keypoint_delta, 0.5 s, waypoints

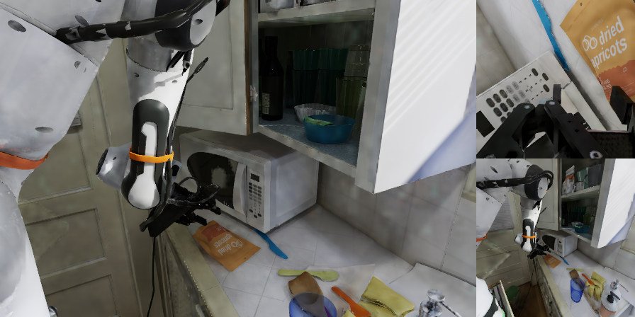R -90 483 789, 67 66 34, -73 68 13, 56. Camera 605, -1 36 93, 100 2 0

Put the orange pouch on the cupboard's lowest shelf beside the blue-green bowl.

R531488496477556474434512532
